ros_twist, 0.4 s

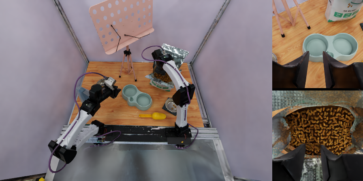R 433 -176 207, 50 -28 -82, -44 -90 4, 32. L 251 155 250, 77 -59 -26, -61 -79 0, 30. Camera -177 9 941, 51 2 -86, 2 -100 -1

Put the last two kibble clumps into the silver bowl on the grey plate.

right_twist: {linear: {x: 0.002, y: -0.005, z: -0.003}, angular: {x: 0.00, y: 0.01, z: -0.01}}
right_gripper: {position: 0.026}
left_twist: {linear: {x: 0.000, y: 0.000, z: 0.000}, angular: {x: 0.00, y: 0.00, z: 0.00}}
left_gripper: {position: 0.030}
